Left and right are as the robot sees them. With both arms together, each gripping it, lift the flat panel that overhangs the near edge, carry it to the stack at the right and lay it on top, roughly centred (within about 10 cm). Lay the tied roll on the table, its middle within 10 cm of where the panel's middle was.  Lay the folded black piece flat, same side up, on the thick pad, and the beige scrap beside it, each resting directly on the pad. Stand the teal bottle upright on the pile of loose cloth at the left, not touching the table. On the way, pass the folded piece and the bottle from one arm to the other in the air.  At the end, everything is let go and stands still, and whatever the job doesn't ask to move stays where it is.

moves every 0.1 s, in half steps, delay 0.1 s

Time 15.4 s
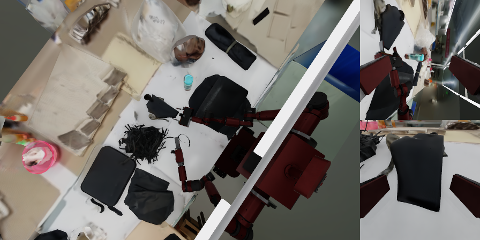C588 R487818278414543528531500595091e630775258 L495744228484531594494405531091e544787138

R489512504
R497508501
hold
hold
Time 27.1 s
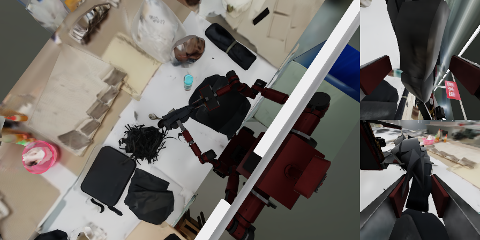C588 R525753285418543461457500591031e640776313 L497752258448515584489401511091e596781163

L493502512
L495500507500500500460
L499498502500500500460
L500500500500500500460
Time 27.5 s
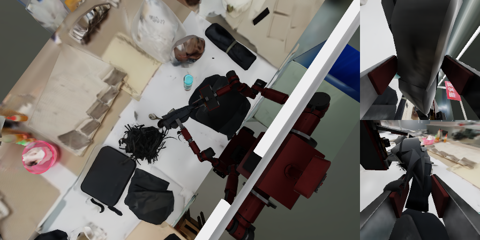C588 R525753285418543461457500591031e640776313 L496752260448514584490401510055e595780165

L500500500500500500460
L500500500500500500460
L500500500500500500460
L500500500500500500460
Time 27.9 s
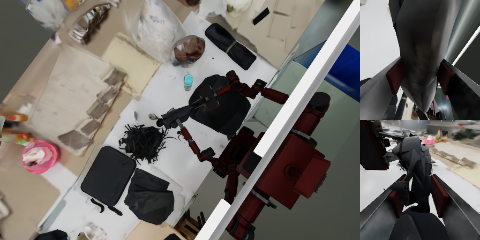C588 R525753285418543461457500591031e640776313 L496752260448514584489401510042e595780165

hold
hold
hold
hold
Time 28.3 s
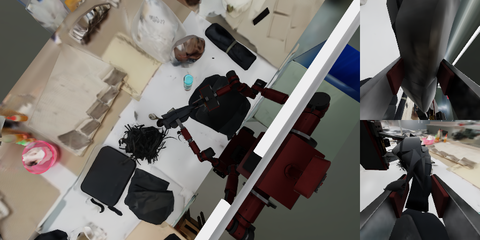C588 R525753285418543461457500591031e640776313 L496752260448514584489401510042e595780165

hold
hold
hold
hold
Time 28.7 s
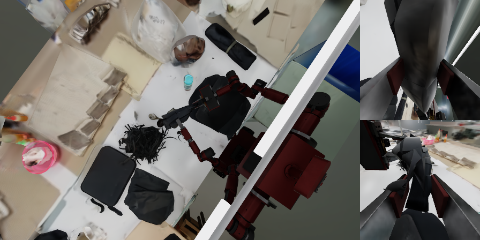C588 R525753285418543461457500591031e640776313 L496752260448514584489401510041e595780165

hold
hold
hold
hold
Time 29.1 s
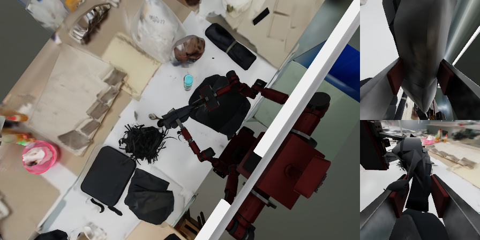C588 R525753285418543461458500591031e640776313 L496752260448514584489401510041e595780165

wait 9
R500500500500500500535
R500500500500500500535
R500500500500500500524
hold
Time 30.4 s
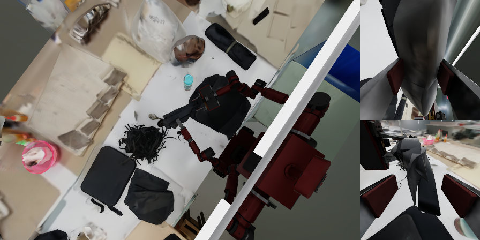C588 R525753285418543461458500591066e640776313 L496752260448514584489401511041e595780165

hold
hold
hold
hold
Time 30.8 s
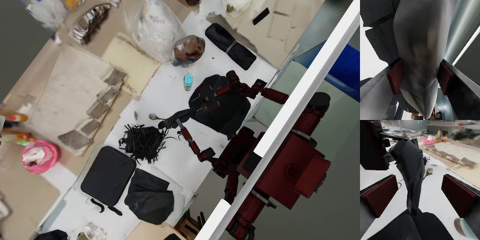C588 R525753285418543461458500591066e640776313 L496753260448515584489401511041e595780165

hold
hold
hold
hold
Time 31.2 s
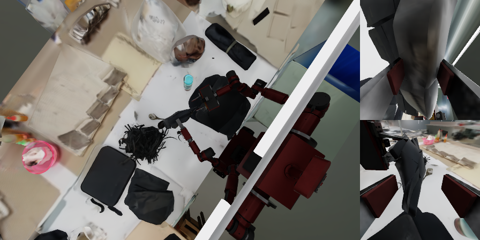C588 R525753285418543461458500591066e640776313 L496753260448515584489401511041e595780165

hold
hold
hold
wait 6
R509494504 L501492492
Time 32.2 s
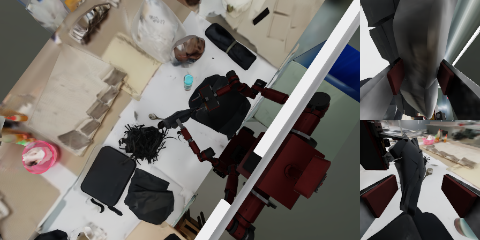C588 R525753285418543461458500591066e641776313 L496753260448515584489401511041e595780165

R518488508 L501486483
R536476518 L502472466500500500461
R552466525 L504462451500500500462
R553466528 L490462443500498500462
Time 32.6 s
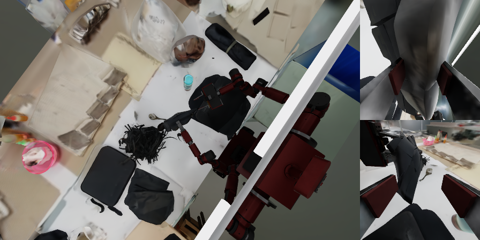C588 R532748288418543461457500590066e643776317 L496747254448515584488401510039e592781165

R550468526 L475466441
R536476518 L439478434498496499490
R521486511 L407488429497494501490
R509494504 L390490426497492503490
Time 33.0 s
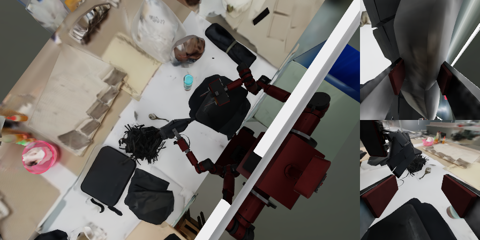C588 R539743292418543462457500590066e645775321 L487743242447516583488401511039e584783163

L385492424496490500490
L382492425496490500490
L384494426496490500490
L384496426497488501490
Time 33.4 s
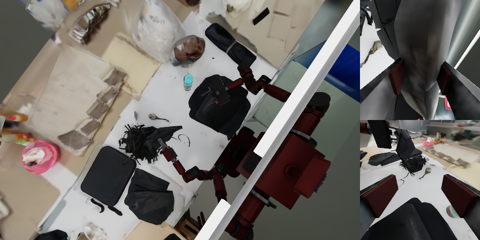C588 R540742292418543462457500590066e645775321 L463742226441518579487402513039e560785155

L382496425497486501490
L385498428497484501490
L388498432497484501490
L388502432498480499490
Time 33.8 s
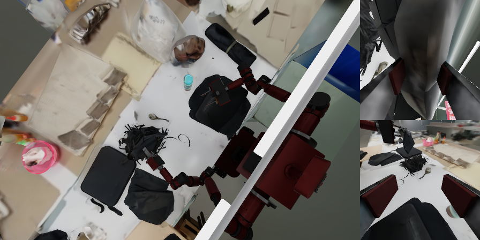C588 R540742292418543462457500590066e645775321 L436743209432520571485402514038e541783146

L384502430498478499490e450478495
L384506432499476502490
L384506432499474502490
L383508434500472500490
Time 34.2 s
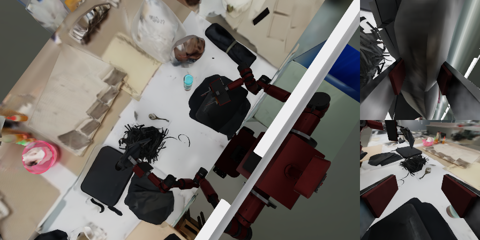C588 R540742292418543462457500590066e645775321 L415744197422521560483402512038e532779145

L382506435500470500490
L384506436500470500490
L385506434500470500490
L386506435499472502490
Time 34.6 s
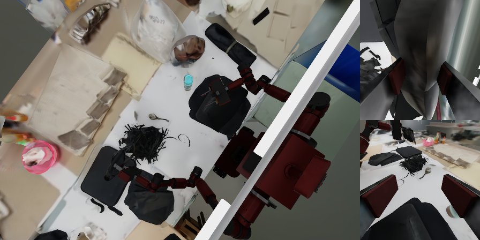C588 R540742292418543462457500590066e645775321 L390747183411521541480402508038e522772148

L389506439499474502490
L387504438500472500490
L386504435500470500490
L390504437501472503490
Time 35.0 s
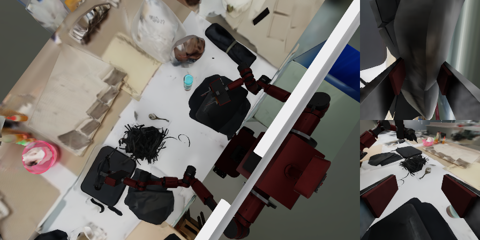C588 R540742292418543462457500590066e645775321 L366750169405522521479402504038e511759153

L395508437499474502490
L420518434500476500490
L443526436500480500490
L468542438498484499490
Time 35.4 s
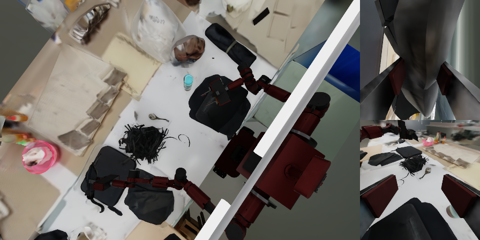C588 R540742292418543462457500590066e645775321 L347754155402522503478402498038e498740156

L480560435495486496490e475532408
L497580437494490493490e489544419
L508586440492494492490e500540445
L520578459497496492490
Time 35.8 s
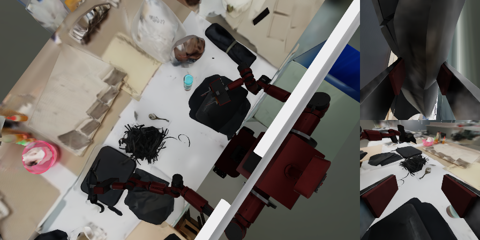C588 R540742292418543462457500590066e645775321 L344766143403524494476403497038e494742145

L528574466500498491490
L537570470501500492490
L544568469503498493490
L550564471505496493490
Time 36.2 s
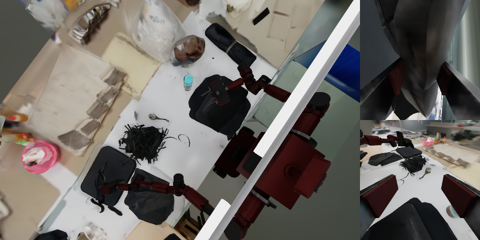C588 R540742292418543462457500590066e645775321 L351783135405531493469405498038e500750145

L554560471503498493490
L555560474503498493490
L556560476503498493490
L556560481500498489490
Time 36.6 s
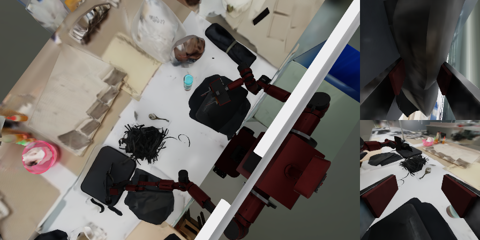C588 R540742292418543462457500590066e645775321 L363795129407536492465407496038e509760147

L559562484502498486490
L561550490502500486490
L564540493501500487490
L564526497501500492490
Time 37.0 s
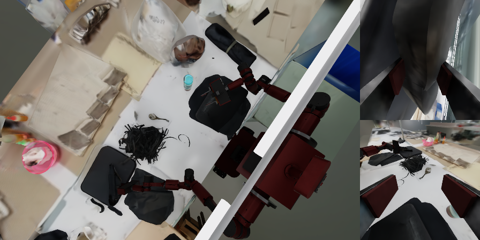C588 R540742292418543462457500590066e645775321 L375805126411545491456410495039e519770146

L565516500501500494490
L520510500
L471508501
L451498498
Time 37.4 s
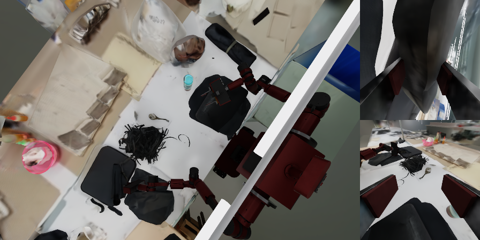C588 R540742292418543462457500590066e645775321 L381808127412548492453412495039e524774146

L449496497501500503490
L455498498
L460498498
L470496498
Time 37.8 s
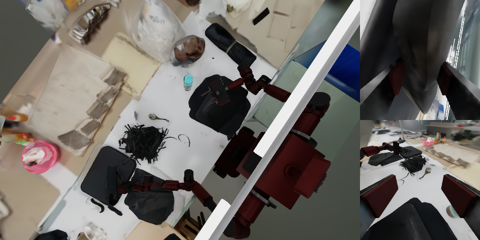C588 R540742292418543462457500590066e645775321 L370808127412547492454412494039e515767144

L481496498499500502490
L492500499
hold
hold
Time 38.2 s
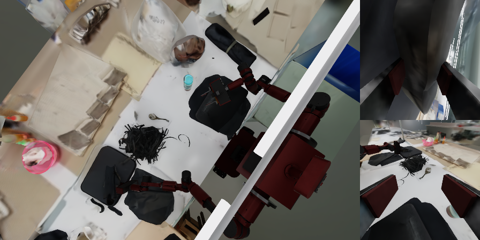C588 R540742292418543462457500590066e645775321 L368808126412546492454411495039e511765143

hold
L500498500500500500518
L500498500500500500518
L500500500500500500512
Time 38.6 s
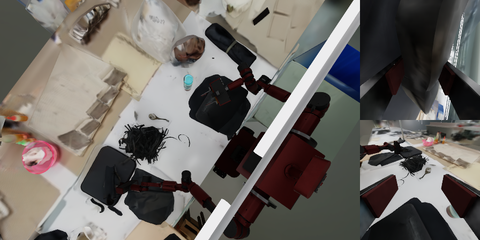C588 R540742292418543462457500590066e645775321 L368807126411546492455411495050e511765143

hold
hold
hold
hold
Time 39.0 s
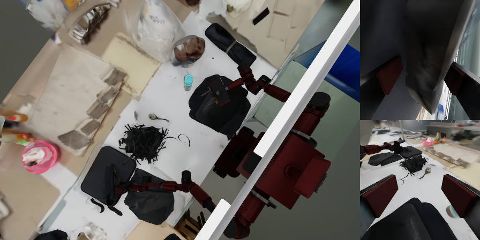C588 R540742292418543462457500590066e645775321 L368807126411546492455411495056e511765143

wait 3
L508496501
L516492503
L536482503
L553474508
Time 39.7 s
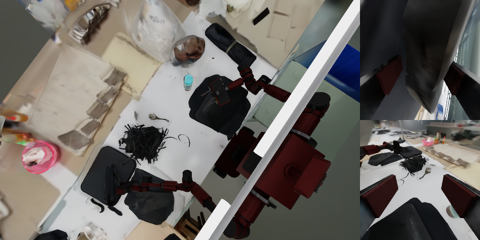C588 R540742292418543462457500590066e645775321 L370805126411546491455411495056e514767144

L561454526
L561434544
L562426562498502499500
L561424570496506500500
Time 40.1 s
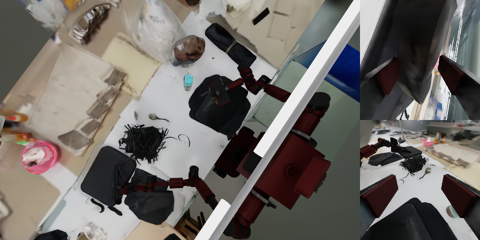C588 R540742292418543462457500590066e645775321 L383794132411546491455411495056e525772151

L562444584487516501500
L564464593478524501500
L568486604469532502505
L568498608464538502505
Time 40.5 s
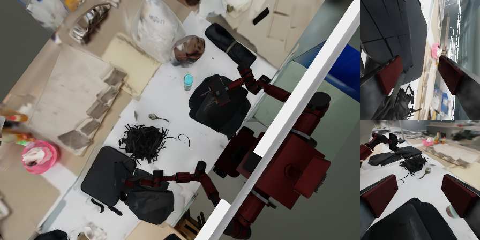C588 R540742292418543462457500590066e645775321 L397782153410543500457411518059e538775159

L569506611462540501505
L568504610462538501500e555522500
L568502610464538502505e549516502
L569500611464540502500
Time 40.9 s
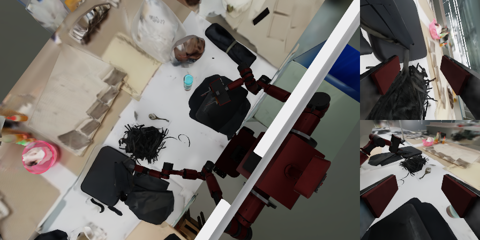C588 R540742292418543462457500590066e645775321 L410782174411544512467419549065e548780158

L571502612462540503500
L570502614462540503500
L569500613462540503506
L568500610462540501506
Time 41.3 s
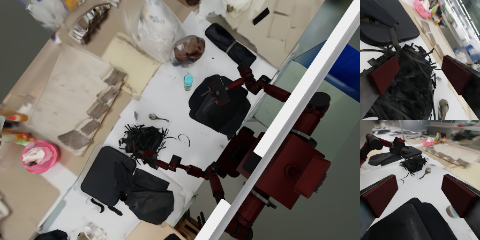C588 R540742292418543462457500590066e645775321 L425782198415547525488438577069e554783158

L563504606464538502505
L559506604466534503500
L552514601468530503500
L544520600471530502500
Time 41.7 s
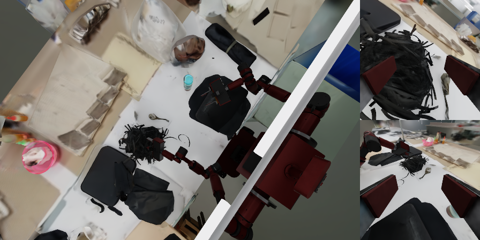C588 R540742292418543462457500590066e645775321 L439784222423554534515463592076e554782160

L536526597472526503500
L532530592476522505500
L523538588478520506500
L517544586481518505500
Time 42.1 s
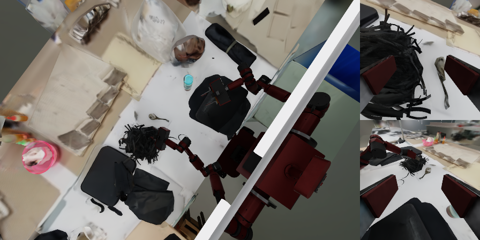C588 R540742292418543462457500590066e645775321 L445790240428559536530479593076e551779164

L512548584482516505500
L509550585482514505500
L507544575485512504500
L506536566487512505500
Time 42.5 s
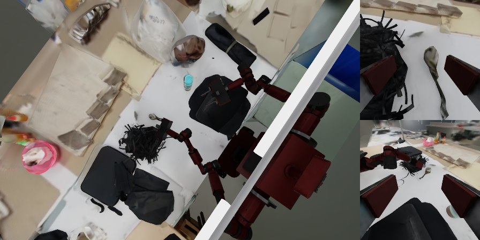C588 R540742292418543462457500590066e645775321 L448801257430561536541493591076e547774170

L504524545489508504500
L503512528495504502500
L501504513
L500502504
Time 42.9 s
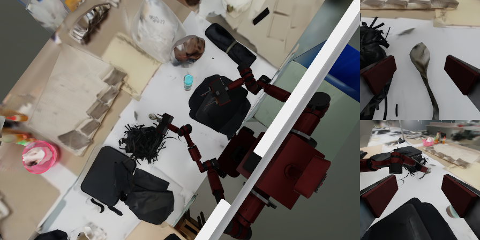C588 R540742292418543462457500591066e645775321 L449806265430562536546500589076e544770174

hold
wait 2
L501484494
L503470488
L508442477
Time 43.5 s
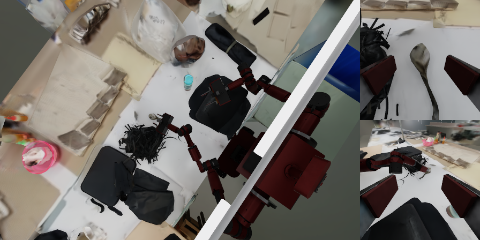C588 R540742292418543462457500591066e645775321 L449803265430562536546500589076e545770174

L510420467
L502420455
L495428447500498500500
L478448429500494500500
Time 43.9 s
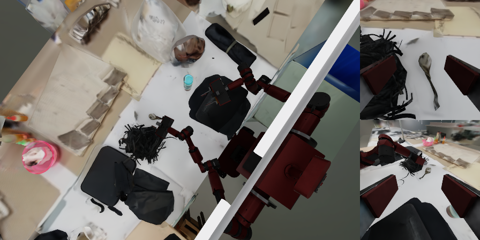C588 R540742292418543462457500591066e645775321 L450785256430561536546500589076e546772172

L463464414500490500500
L449484397500488500489
L441494391501486503489
L439498389501486503489
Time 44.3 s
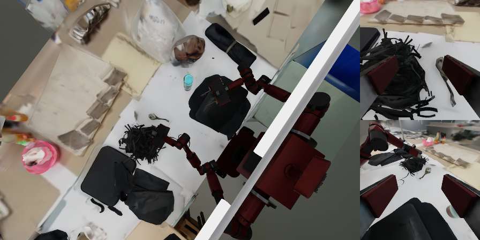C588 R540742292418543462457500591066e645775321 L441780239427561531539500592068e543774167

L441498391499488502492
L439498389499486502490
L438496388499486502492
L438496388500486500490
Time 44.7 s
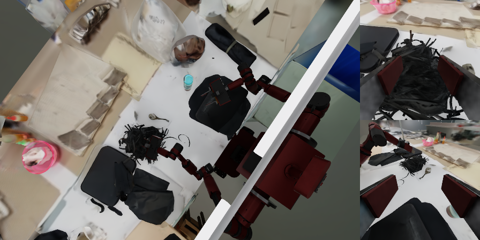C588 R540742292418543462457500591066e645775321 L428780215423560524530500595054e538778158

L437496385502486501491
L437496385501486503489
L437496385499486502492
L438496388499488502490
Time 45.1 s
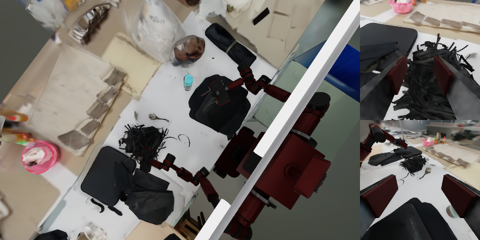C588 R540742292418543462457500591066e645775321 L414780188421560515518500598038e530779146

L437496390501486503492
L438504397501486503491
L439512404499488502492
L439522410500488500500
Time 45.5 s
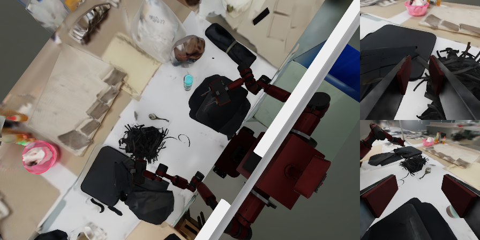C588 R540742292418543462457500591066e645775321 L402780169419558508510500599026e524778137

L438526412500488500500
L439532419500488500500
L437540425500486500500
L441542431500488500500
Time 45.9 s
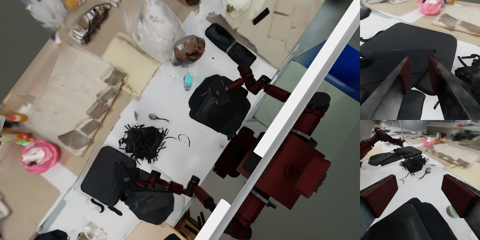C588 R540742292418543462457500591066e645775321 L389787152419558501501500600024e518776129

L444540434499490502500
L462542457499494502500
L476544479
L489534491
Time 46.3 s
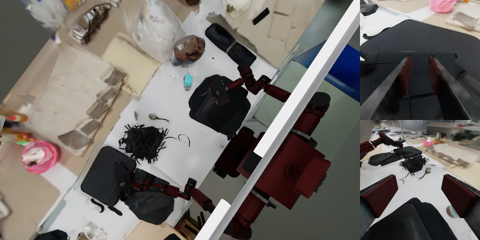C588 R540742292418543462457500591066e645775321 L379798140419558496495500600024e514773125

L494522493
L497510497
hold
hold
